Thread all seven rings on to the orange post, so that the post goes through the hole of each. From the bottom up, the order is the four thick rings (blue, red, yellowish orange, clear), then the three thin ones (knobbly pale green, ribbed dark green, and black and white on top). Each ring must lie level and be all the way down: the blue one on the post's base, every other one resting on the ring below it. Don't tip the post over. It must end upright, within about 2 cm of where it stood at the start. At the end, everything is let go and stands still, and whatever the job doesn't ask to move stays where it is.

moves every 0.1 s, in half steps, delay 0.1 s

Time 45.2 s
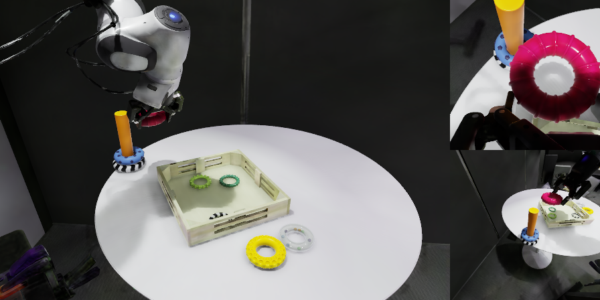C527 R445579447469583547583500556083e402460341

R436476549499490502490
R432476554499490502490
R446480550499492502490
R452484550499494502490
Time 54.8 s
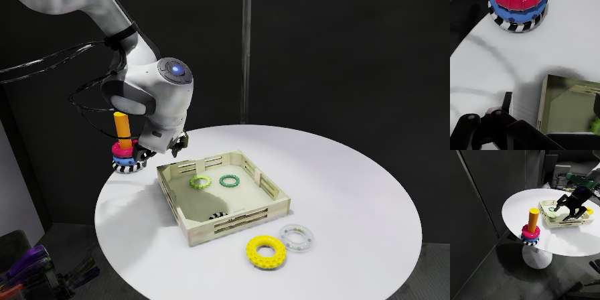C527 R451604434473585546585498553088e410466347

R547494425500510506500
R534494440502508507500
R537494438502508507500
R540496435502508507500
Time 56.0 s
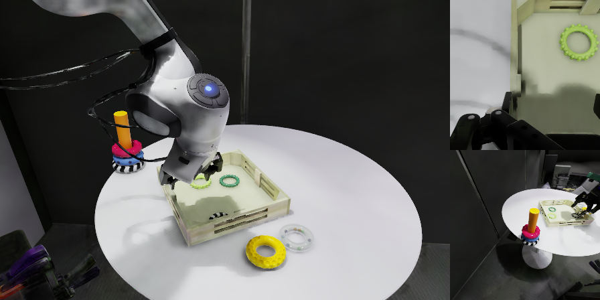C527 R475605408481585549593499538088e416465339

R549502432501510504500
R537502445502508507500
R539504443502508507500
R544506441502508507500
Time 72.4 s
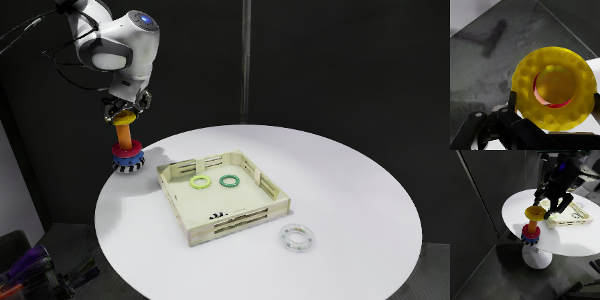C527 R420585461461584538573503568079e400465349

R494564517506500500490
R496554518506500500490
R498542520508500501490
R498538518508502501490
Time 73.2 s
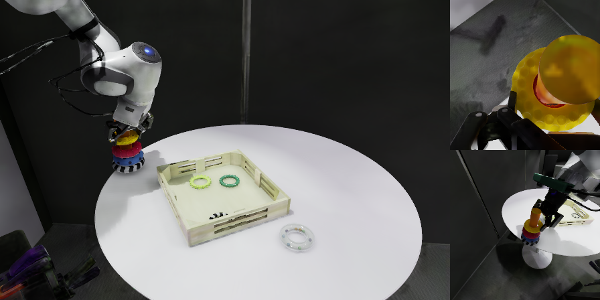C527 R419601462461584538573503568079e403471357

R500518515506502500490
R498518514508502501490
R498518512508500501490
R499512510506500500490
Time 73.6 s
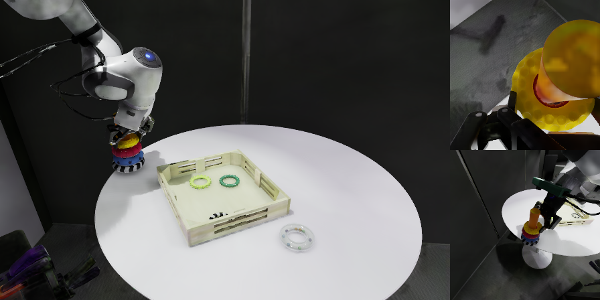C527 R419604462461584538573503568079e404473359

R499508510506500500490
R498502512506502500490
R499500510506502500490
R499500510506502500490
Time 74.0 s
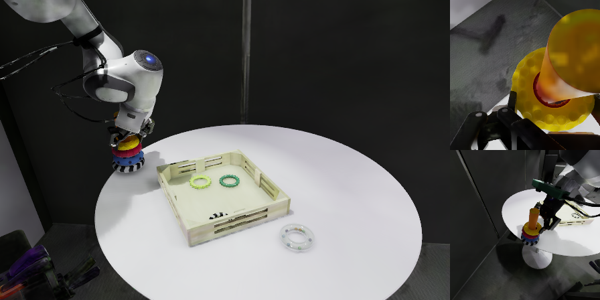C527 R419605462461584538573503568079e404474359

R499500510506502500490
R498500508
R498500506
hold
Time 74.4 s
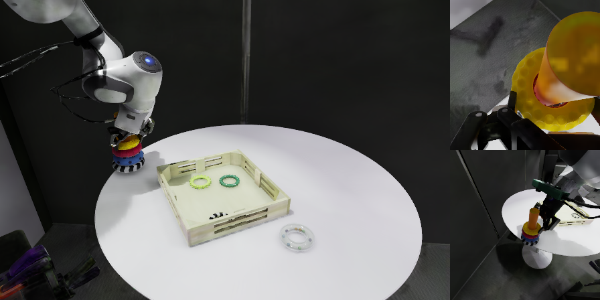C527 R419605463462583540573501568079e404474360

hold
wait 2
R506500500
R512500502
R516500501
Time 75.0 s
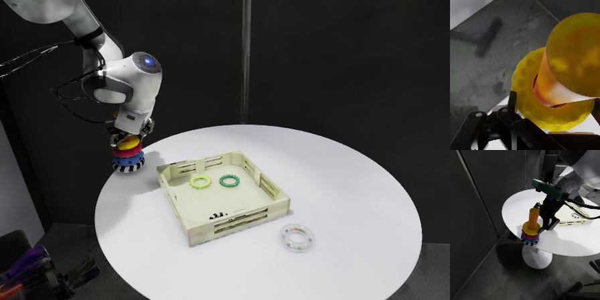C527 R419605463462583541573501568079e405474360

R518500502
R515500500
R508502501
R504502499
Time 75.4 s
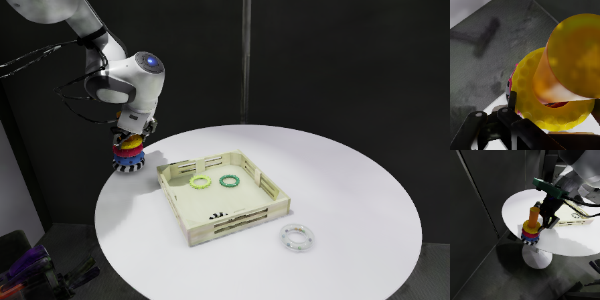C527 R422605464462583542574500567079e405474360

hold
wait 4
R501500496
R501500496
hold
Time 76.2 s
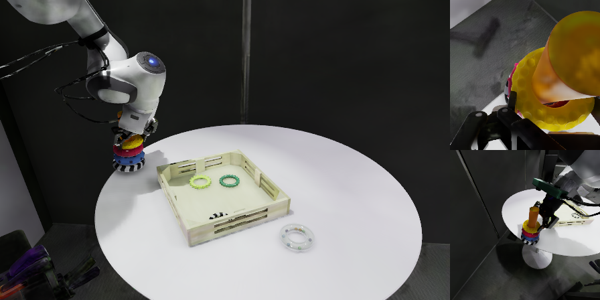C527 R422605464462583542574500567079e406474360

hold
hold
hold
hold
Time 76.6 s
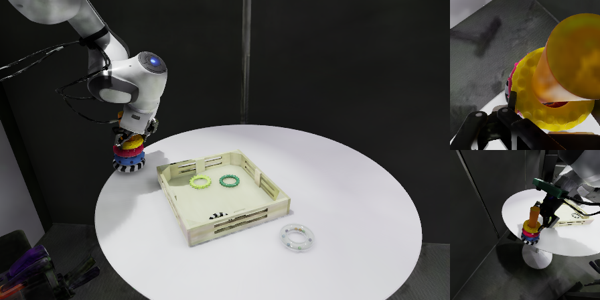C527 R422605464461583541573500568079e406474360

R498500499499500502514
R498500499499500502509
R498500499500500500509
hold
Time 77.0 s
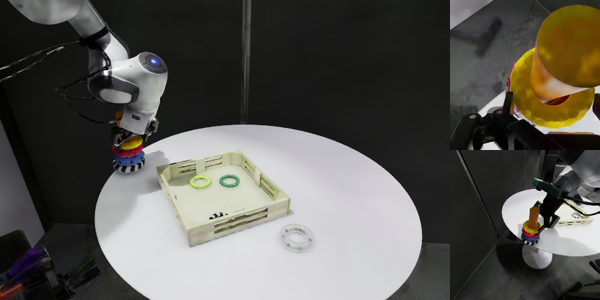C527 R422605464461583541573501568087e406475360

hold
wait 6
R506488496
R512476489
R531464470
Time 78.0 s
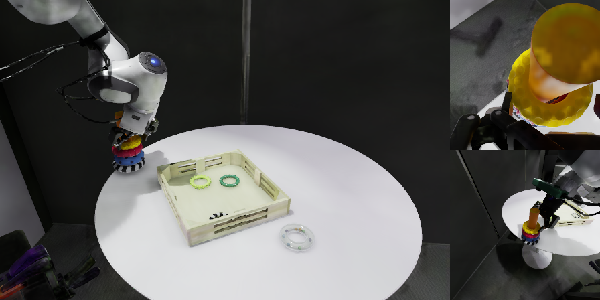C527 R422605464461583541573501568088e406474360

R548454450
R541458446
R547466433499502504500
R550474424
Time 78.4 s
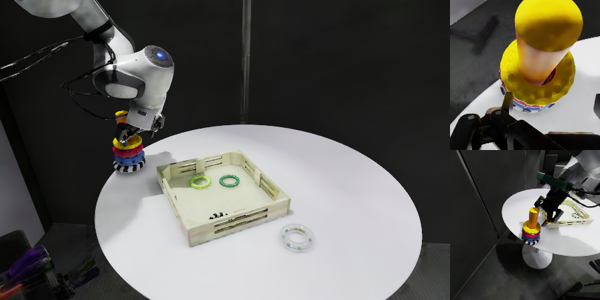C527 R429601461463583542574500567088e406472357

R557478415499502502500
R547482427
R547484425501500503500
R549488426
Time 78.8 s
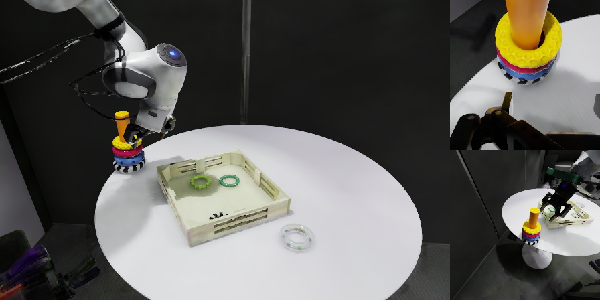C527 R439599453464583542576500565088e408470353

R557490422501500503500
R547492431
R549492432501500503500
R551494432
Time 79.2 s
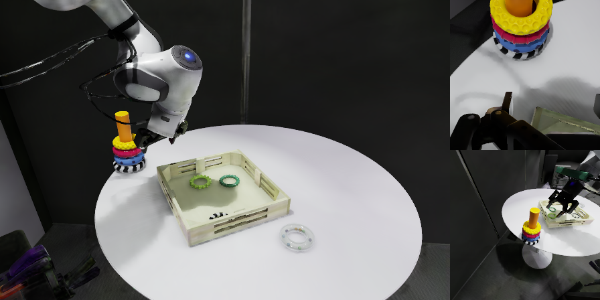C527 R448599445464583543577501563088e411469350

R559496429501500503500
R545496439
R549498438501500503500
R552502437502500501500
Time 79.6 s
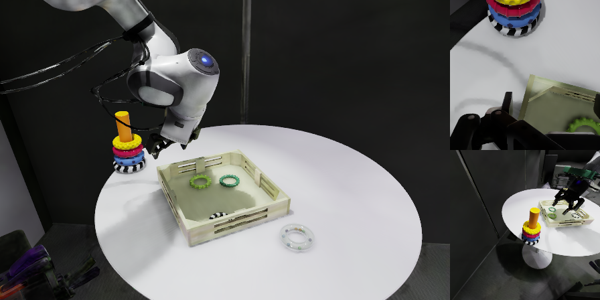C527 R458599437465583544579501562088e414469348

R561504434502500501500
R549504445
R552506443503500503500
R558510445
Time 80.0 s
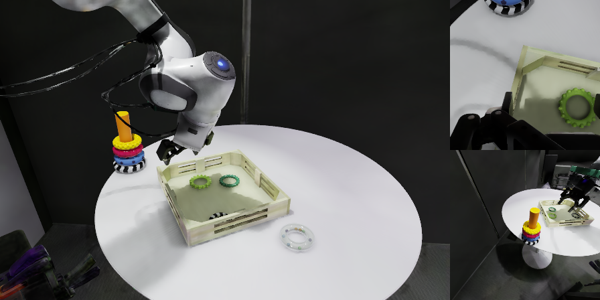C527 R467599429466583544580500560088e417469346

R567512442503500503500
R557510453
R561512455503500503500
R565512454
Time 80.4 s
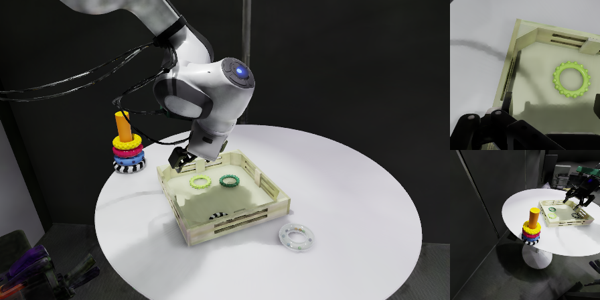C527 R476600421467583546581501558088e420470344

R573512450504500501500
R562512459
R563512455503500503500
R565512454
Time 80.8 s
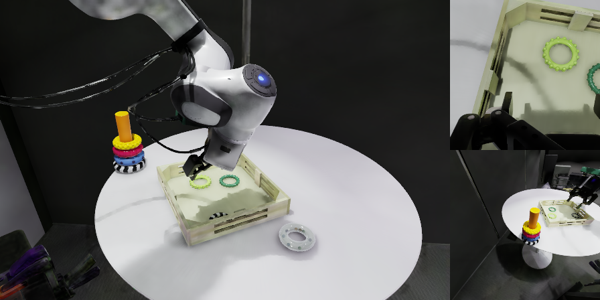C527 R486602414468582547583500556088e424472343

R574512448503500503500
R562512457
R565512456
R567514454504500501500
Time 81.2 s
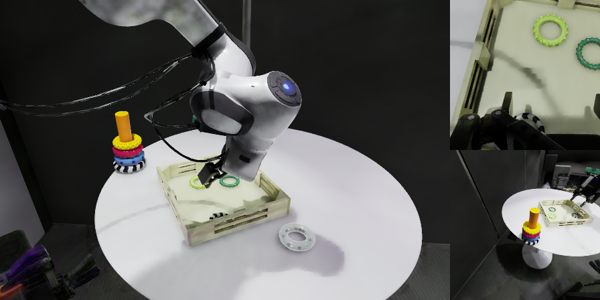C527 R496603407468582547584501555088e429475342

R575514451
R562512457
R565512456503500503500
R567514454
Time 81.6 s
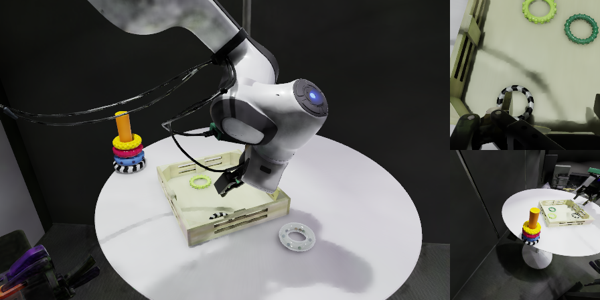C527 R506604400470582548585501553088e434478340

R575514449503500503500
R564514458
R567514456504500501500
R569516455
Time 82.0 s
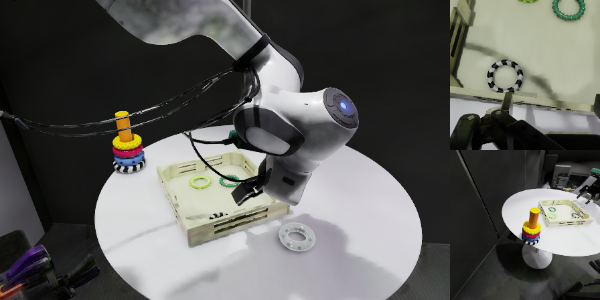C527 R515605393470582549586501551088e439483339

R577516449504500501500
R564514458
R567518456
R571522456504498501500
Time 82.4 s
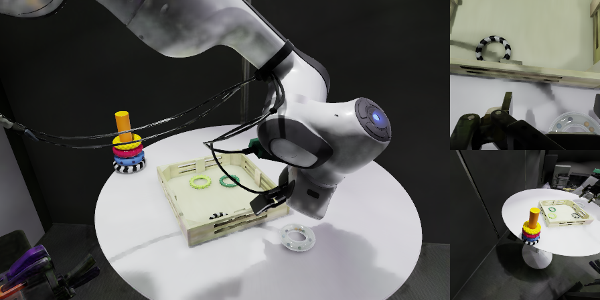C527 R525607386471582549587501549088e444488336

R575526455504500501500
R566524458
R555532467
R543536478
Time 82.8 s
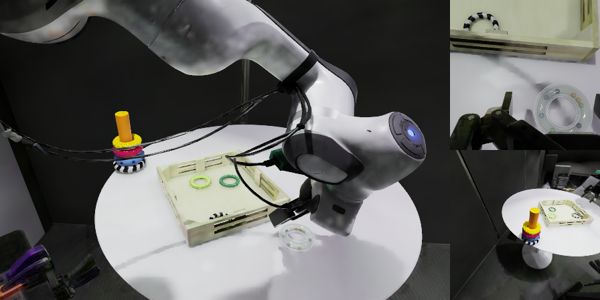C527 R534610379472582550588501548088e449494334

R536538486504498501500
R528536490
R523530493504500501500
R521522494
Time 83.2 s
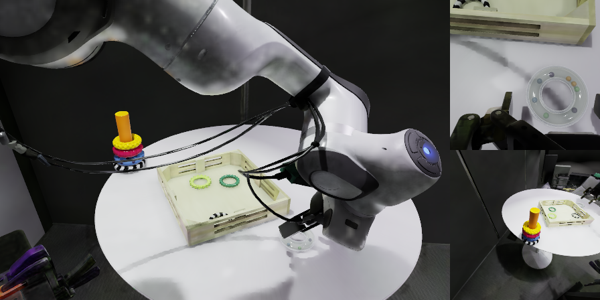C527 R538615377472582550588501547088e453501333

R521516494506500502500
R520514496506500502500
R518514495506502502500
R516514495505502504500
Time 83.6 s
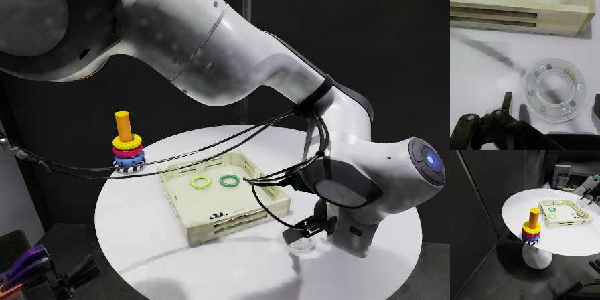C527 R541618376473583549588501548088e454504333

R513510498507502504500
R511504499507502504500
R508500501508502502500
R508498502506502502500
